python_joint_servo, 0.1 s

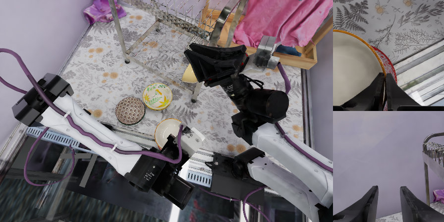R joints 41 53 22 69 -21 26, 170 -47 386, 30 76 58, 95 -28 -13, 24. L joints -107 106 76 -48 -58 -71, 14 -83 130, 80 -37 -47, -45 -89 -7, 3. Camera -135 -64 705, 39 11 -91, 26 -96 0
right.servo_j([0.720, 0.924, 0.388, 1.203, -0.364, 0.462])
right.gripper.move(0.024)
left.servo_j([-1.875, 1.858, 1.334, -0.832, -1.013, -1.232])
left.gripper.move(0.003)

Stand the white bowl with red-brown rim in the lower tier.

left.servo_j([-1.883, 1.845, 1.327, -0.831, -1.025, -1.237])
left.gripper.move(0.000)
